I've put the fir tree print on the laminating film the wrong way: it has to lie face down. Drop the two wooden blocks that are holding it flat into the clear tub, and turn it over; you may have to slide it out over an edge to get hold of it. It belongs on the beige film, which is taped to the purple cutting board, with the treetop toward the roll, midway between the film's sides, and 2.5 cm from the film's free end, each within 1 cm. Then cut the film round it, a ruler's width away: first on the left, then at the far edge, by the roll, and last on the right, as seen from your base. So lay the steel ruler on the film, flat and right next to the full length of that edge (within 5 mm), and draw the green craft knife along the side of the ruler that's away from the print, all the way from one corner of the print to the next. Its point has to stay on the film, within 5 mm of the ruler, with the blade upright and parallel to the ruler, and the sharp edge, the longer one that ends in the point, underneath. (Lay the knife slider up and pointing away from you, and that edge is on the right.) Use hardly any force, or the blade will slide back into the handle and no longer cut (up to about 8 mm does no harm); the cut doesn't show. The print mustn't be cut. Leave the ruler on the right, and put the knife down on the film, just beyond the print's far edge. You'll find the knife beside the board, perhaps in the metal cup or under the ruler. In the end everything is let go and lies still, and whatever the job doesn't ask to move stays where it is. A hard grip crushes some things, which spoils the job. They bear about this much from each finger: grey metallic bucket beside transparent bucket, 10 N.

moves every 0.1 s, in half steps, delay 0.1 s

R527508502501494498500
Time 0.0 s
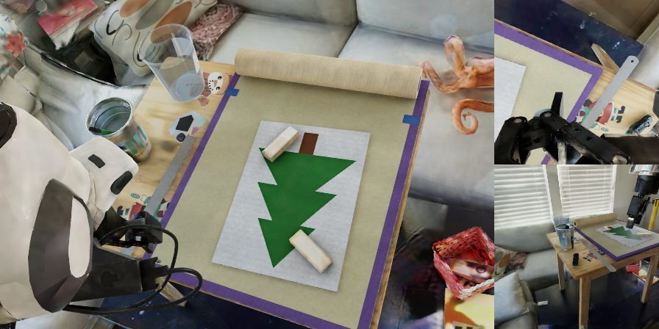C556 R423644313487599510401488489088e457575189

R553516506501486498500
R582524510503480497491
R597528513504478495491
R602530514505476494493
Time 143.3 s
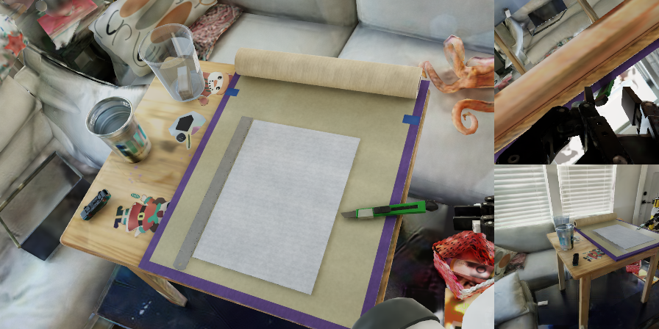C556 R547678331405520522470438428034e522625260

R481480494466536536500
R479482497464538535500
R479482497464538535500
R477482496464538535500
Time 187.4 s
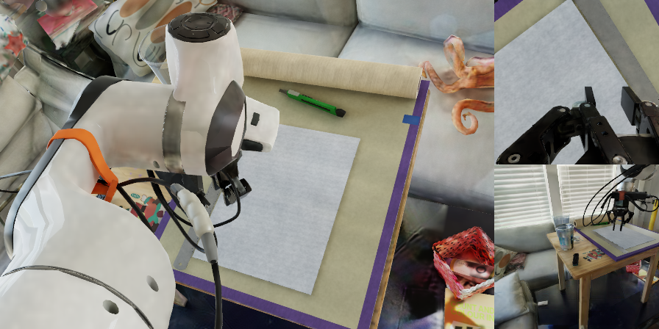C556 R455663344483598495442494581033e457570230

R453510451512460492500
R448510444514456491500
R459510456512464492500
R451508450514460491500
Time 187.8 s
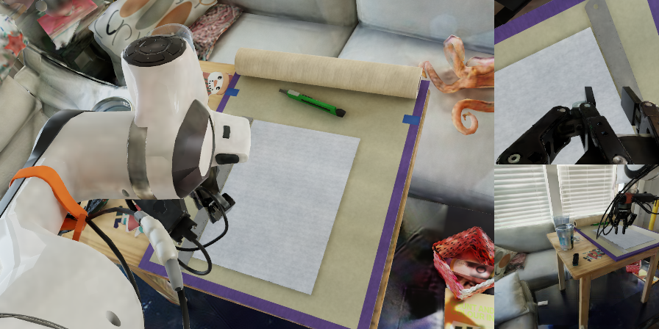C556 R447664335489599494427496568033e456569222

R447508446512454489500
R459508456512462492500
R456510456511462494500
R460512457511462494500
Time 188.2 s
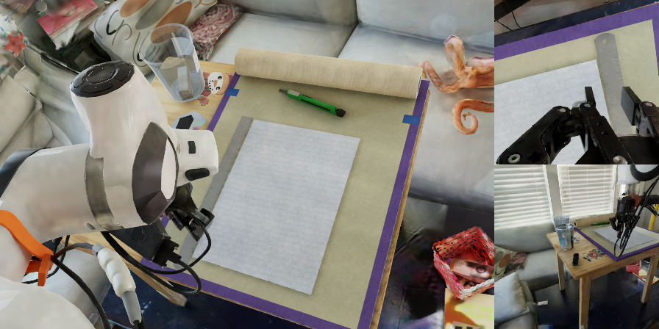C556 R440664328496600495416499554033e455569216

R463514463511464494500
R467522468511470496500
R473528476510474498500
R480530483510478498500
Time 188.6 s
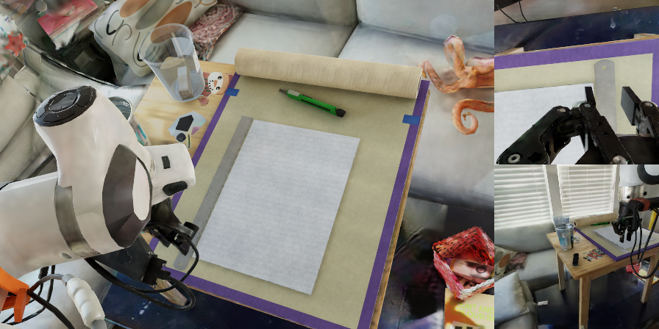C556 R435666322500600496410502543033e455569211

R486528488508482499500
R490526494507486501500
R493524499509490502500
R495524503509490502500
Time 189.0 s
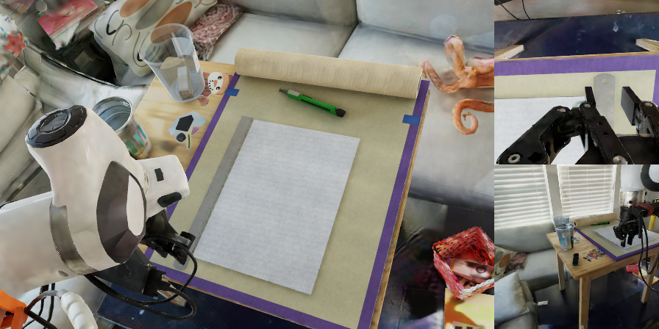C556 R434669321501600496408503539033e455570210

R495524503507492504500
R495524503506492502500
R493518505506492502500
R493514505506492502500
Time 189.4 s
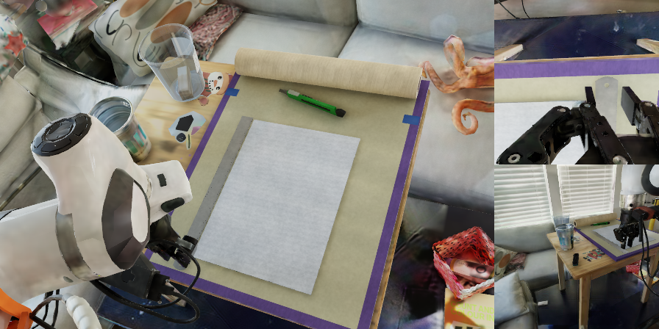C556 R434671320502600497408503539033e455570210

R492512506506492502500
R492510506506492502500
R492510506506492502500
R493510508506492502500
R493508505506494502500
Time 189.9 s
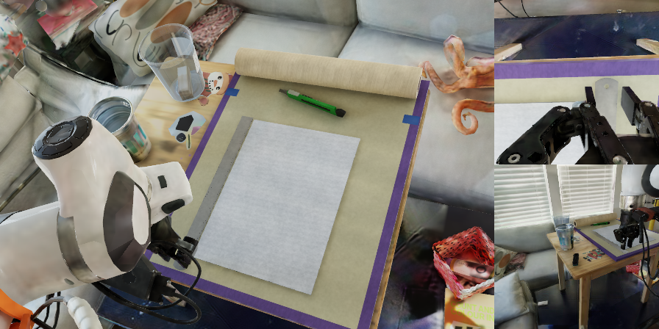C556 R434672320501600498407502537033e455570210

R496504502
hold
hold
hold
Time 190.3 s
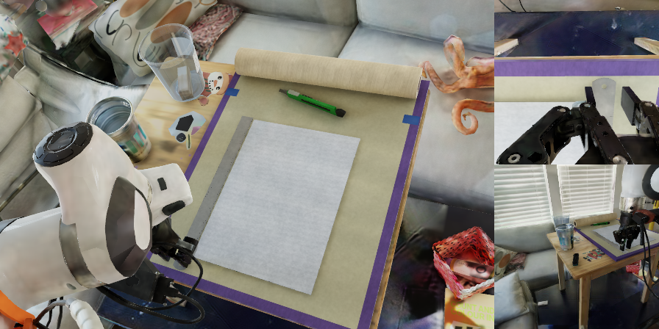C556 R433673321501600499407501536033e455570210

hold
hold
hold
hold
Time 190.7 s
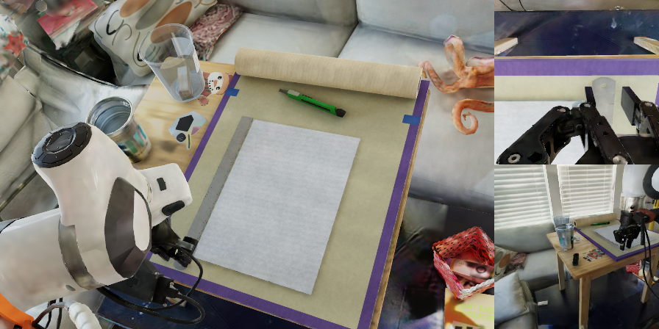C556 R433673321501600500407501535033e455570209

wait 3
R498506499
R498512499
R497518497
R497520500
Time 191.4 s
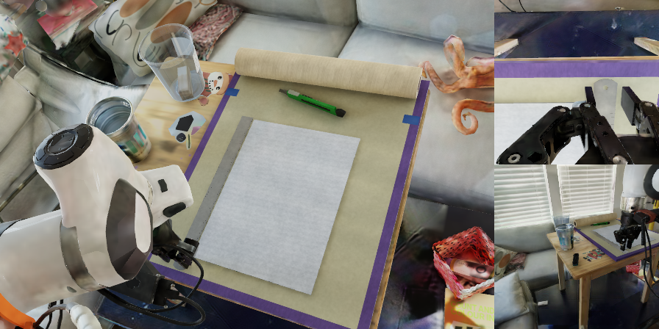C556 R433674320501600500407501536033e455570209

R497518500
R496516502
R495516503
R495514506
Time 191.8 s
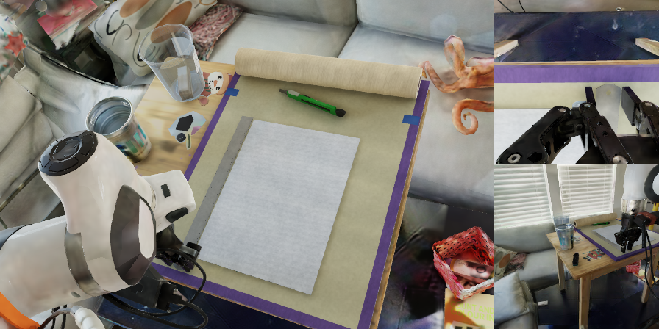C556 R434675320501600500407501536033e455570209

R495514506
R495510506
R495510506
R495508506
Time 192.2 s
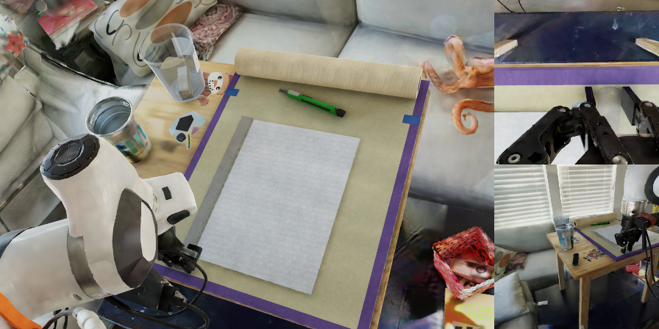C556 R434676319501600500407501536033e455570209

R495506506
R495506506
R493506508
R495506506
R498504506
R498504506
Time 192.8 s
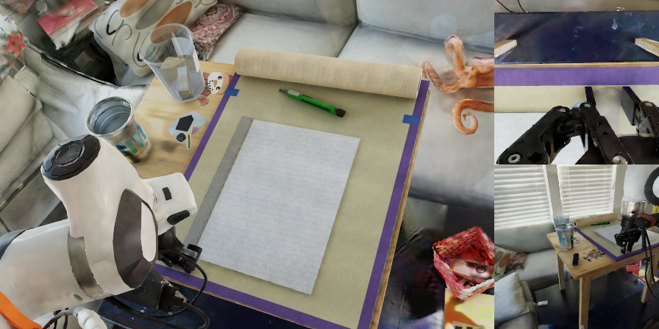C556 R433677320501600500407501536033e455570209

R498504506499500502467
R498504506499500502467
R497504503497500500470
R499506502498498499475
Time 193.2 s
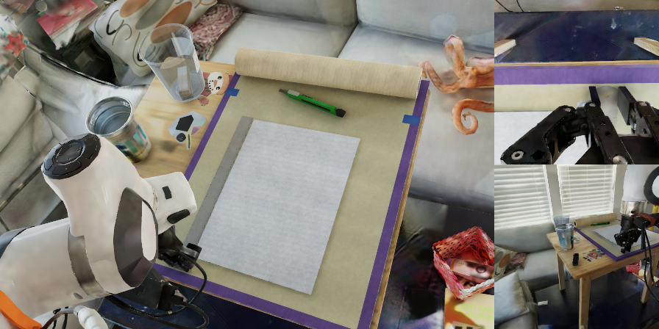C556 R433677320500600500407500536025e455570209

R499504502498498499475
R499504502498498499475
R499504502
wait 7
R501504498
R501504498
R501504498
R501504498
R501486498
R501468498503500497490
R503450508505506497490
R510432516507512495490
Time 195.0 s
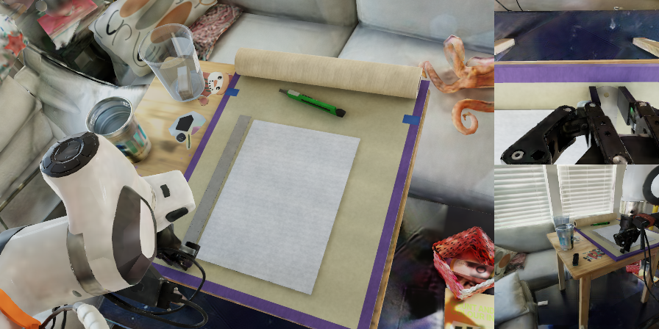C556 R432676321500600501406500535025e455569210

R520434538507526495490
R528442553504538493490
R537458570501548493490
R541474584498554493490
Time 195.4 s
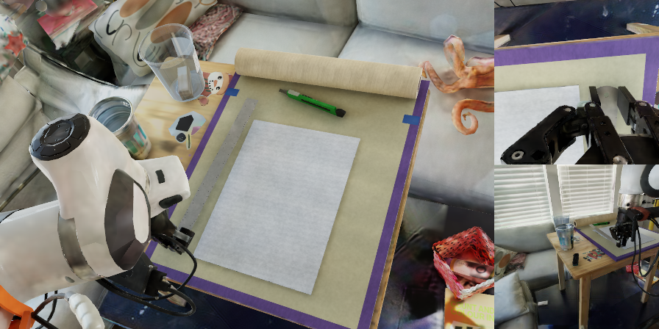C556 R433670327499600505411497545025e455569212

R534482564495542493490
R533484569495542493490
R534482574495546493490
R529478555498538493490
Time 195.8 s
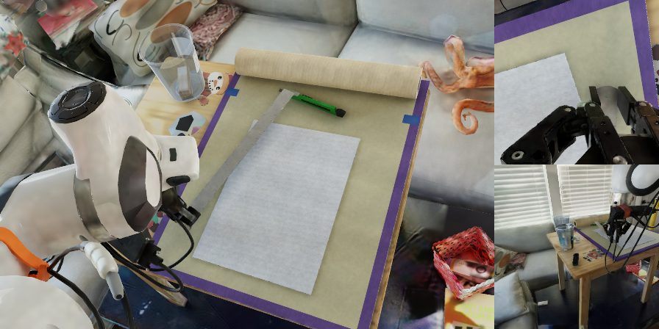C556 R436670338500600504422498563025e454569222

R531476562498540493490
R535476570497546492490
R531474553497538492490
R533474563495540493490
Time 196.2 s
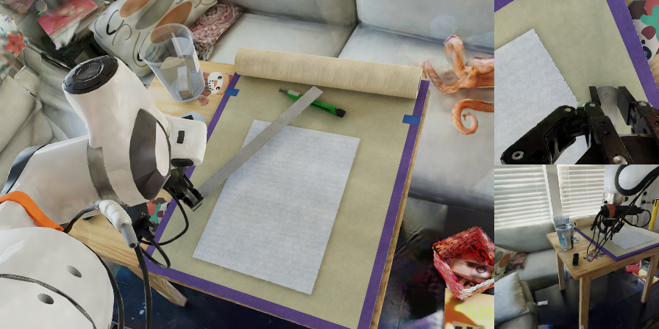C556 R438670348501600504436498577025e454570232

R533474571497546495490
R531474556497536495490
R533474563497540495490
R536474571497546495490
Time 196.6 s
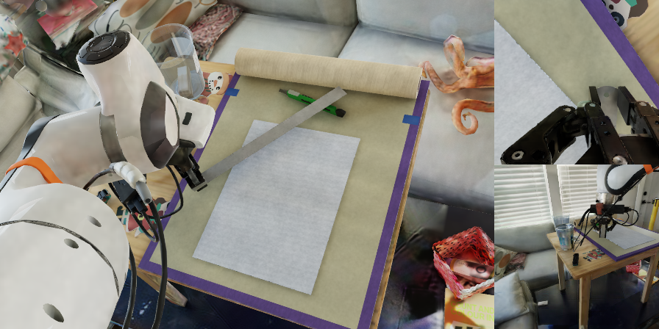C556 R440671358501600503451498587025e454572241

R532472554498538493490
R536472563498542493490
R537472570495546493490
R535470554495538493490
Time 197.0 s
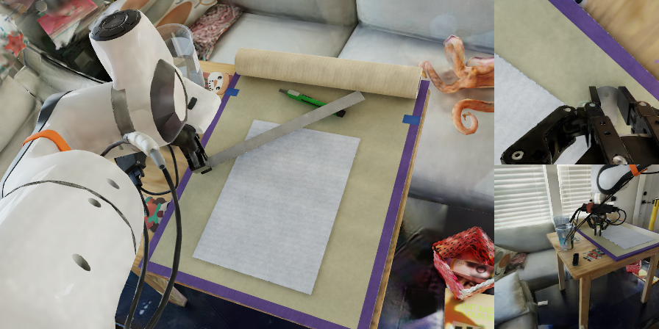C556 R443671368502600502468499595025e454575250

R536470566497540495490
R539472574497546495490
R534470556498538493490
R536470566498542493490
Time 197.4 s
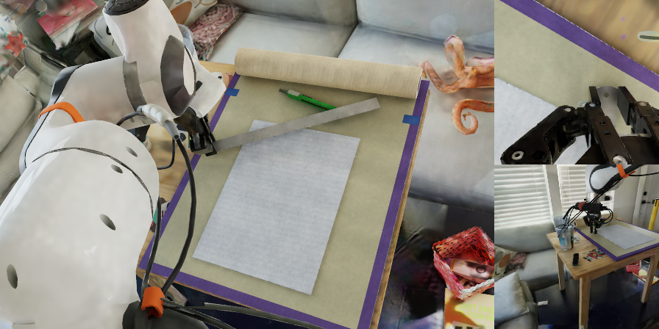C556 R446671379502600501489499599025e455580260

R535470573498546493490
R531468556498538493490
R533468566497540495490
R535468570495544493490
